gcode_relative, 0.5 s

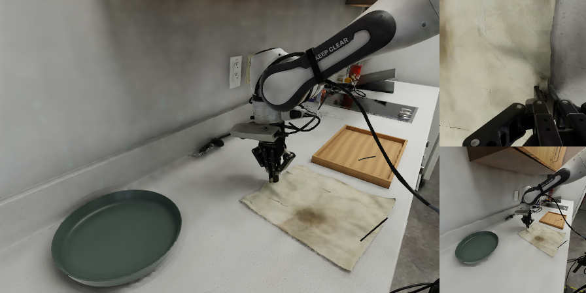R 661 -55 18, -20 2 -98, 97 -10 -20, 9. Camera 383 552 440, 55 -70 -45, -78 -63 3

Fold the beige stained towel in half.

G91 G1 X-8.9 Y0.8 Z50.1 A-1.1 B-12.0 C0.5 S0.2
